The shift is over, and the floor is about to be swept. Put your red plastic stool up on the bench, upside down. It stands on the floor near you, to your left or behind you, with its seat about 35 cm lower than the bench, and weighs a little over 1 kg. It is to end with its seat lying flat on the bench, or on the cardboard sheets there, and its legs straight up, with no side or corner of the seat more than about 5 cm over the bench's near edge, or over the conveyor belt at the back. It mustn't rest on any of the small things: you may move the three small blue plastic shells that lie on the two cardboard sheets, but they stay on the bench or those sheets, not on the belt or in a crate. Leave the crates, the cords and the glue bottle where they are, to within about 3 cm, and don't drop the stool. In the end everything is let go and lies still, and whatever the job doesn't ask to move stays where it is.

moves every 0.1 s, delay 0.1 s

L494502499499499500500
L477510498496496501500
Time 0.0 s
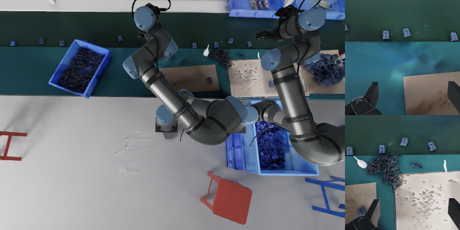C575 R628685409500589547600501499087 L478684412501588548600499499088

L452521493491492501500
L426532485486487501500
L406541472481484500500
L392549456477482499500
L386555436474481496500
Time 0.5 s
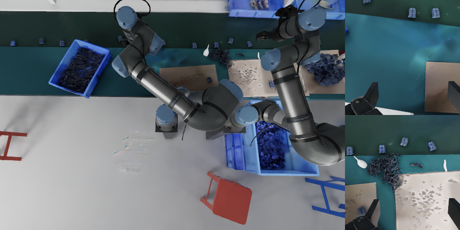C575 R628685409500589547600501499087 L445699403493596526598502519088

L385560414472480493500
L428539438481486495500
L434540424481487493500
L435544403479486489500
L443540412482488489500
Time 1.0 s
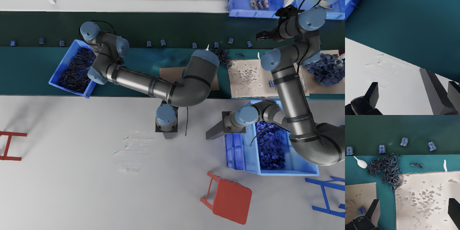C575 R628685409500589547600501499087 L406721367502599489591503542088

L456538405482488487500
L465541388482488484500
L470537400484489486500
L485534401487491484500
L495535391487491481500
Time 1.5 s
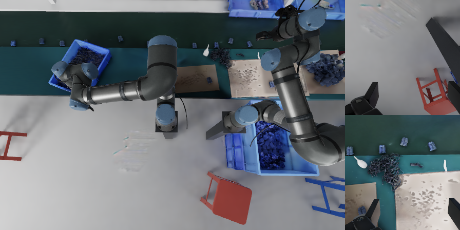C575 R628685409500589547600501499087 L391737326525591468583497556088

L496533402489491482500
L507528410491493483500
L516529409493493482500
L527538382493491476500
L531532402496493479500
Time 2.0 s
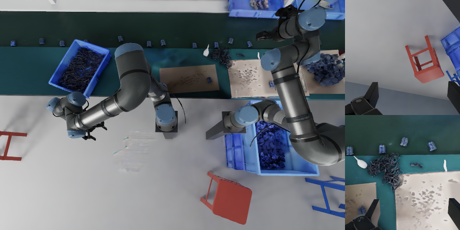C575 R628685409500589546600501499087 L395753276557571460570482569088

L530525422498494482500
L525519443499496486500
L516512466500497492500
L508506485500499497500
L502501496
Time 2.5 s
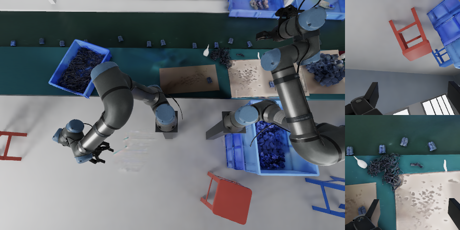C575 R628685409500589546600501499087 L405761252572558463561471573088

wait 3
L502500497500500499500
L509500488498499497500
L519501474496497493500
L531501459494496490500
L541501447494495486500
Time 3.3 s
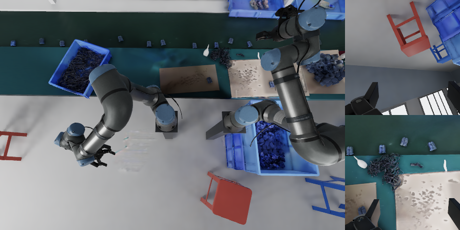C575 R628685409500589546600501499087 L411761244577552462557470576088

L551500438493495484500
L560501432494494481500
L568501427494495480500
L576504425496496479500
L582507424498498479500
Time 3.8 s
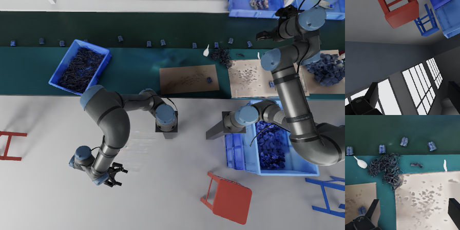C575 R628685409500589546600501499087 L438761213591523465542463583088

L588513426501500480500
L593519430503501481500
L598527435506502484500
L600536441508503487500
L602546450511504491500
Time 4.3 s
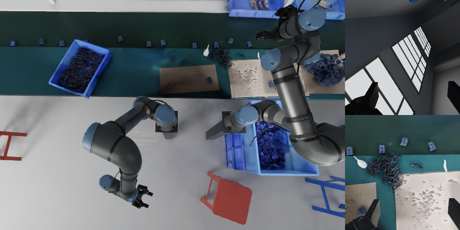C575 R628685409500589546600501499087 L481770182593499464530448580088

L601555461512505495500
L600563471513505499500
L595568483513505503500
L590573495513504507500
L582574506512503510500
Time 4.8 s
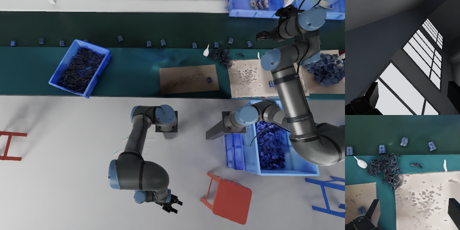C575 R628685409500589546600501499087 L525798170590506457536433565088

L572573515511502512500
L561569521509501513500
L550563523508500513500
L540555523506499512500
L530545521505499510500
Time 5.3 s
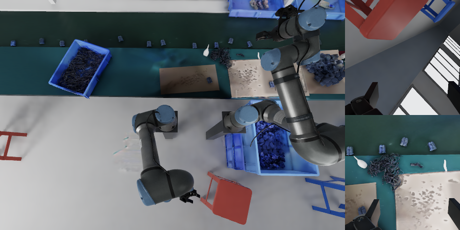C575 R628685409500589546600501499087 L552828178586530458550433555088

L521533517502499508500
L512520511501500505500
L505509506
L501502502
hold
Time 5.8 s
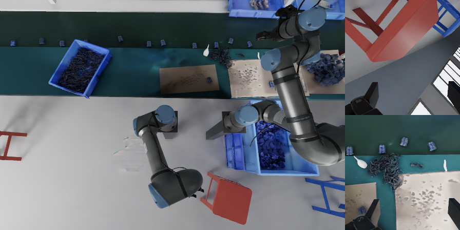C575 R628685409500589546600501499087 L557837182583537459555436553088

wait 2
L501502499
L505506496502501498500
L512512492504502495500
L518519488507504492500
L523524485508505490500
L527529484510506488500
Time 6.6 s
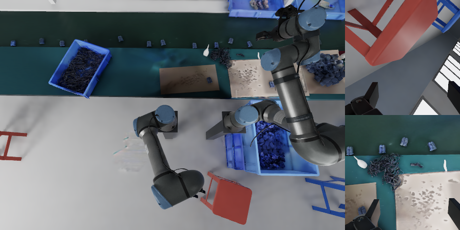C575 R628685409500589546600501499087 L563843179585533458551427546088

L531532485511505486500
L533535487512505484500
L534536489513505483500
L533536493514505482500
L532535496514503482500
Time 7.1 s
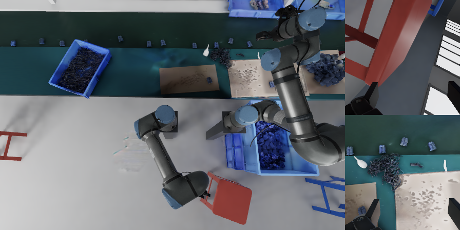C575 R628685409500589546600501499087 L578858173588519456534410527088

L529533500514502482500
L527531503513501483500
L523528506513501484500
L520524507511500486500
L515519507510500488500
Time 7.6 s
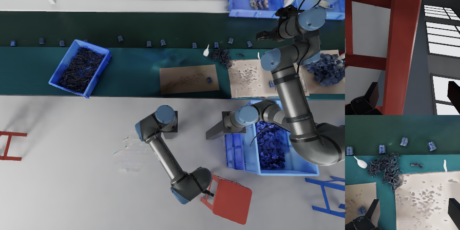C575 R628685409500589546600501499087 L589871174590505457509401507088

L511515507507499491500
L506509505505500494500
L503504502502500497500
hold
hold
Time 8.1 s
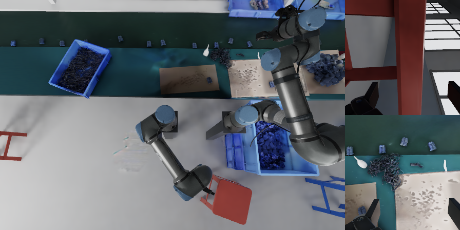C575 R628685409500589546600501499087 L592875176590500457500400500088

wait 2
L515500493
L543498481
L556497477
L537498486
L511500496
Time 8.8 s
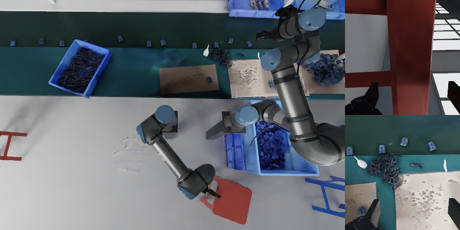C575 R628685409500589546600501499087 L607874169590500457500400500088

hold
hold
hold
L499500500500500500460
L499500500500500500460
L500500500500500500460
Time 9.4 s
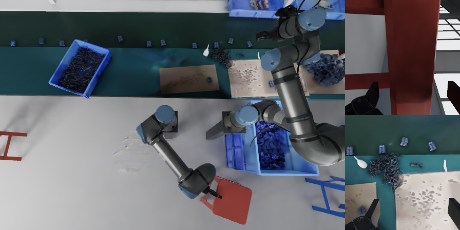C575 R628685409500589546600501499087 L607874169590500457500400500072

L500500500500500500460
L500500500500500500460
L500499500500500500460
L500499500500500500460
L501499500500500500460
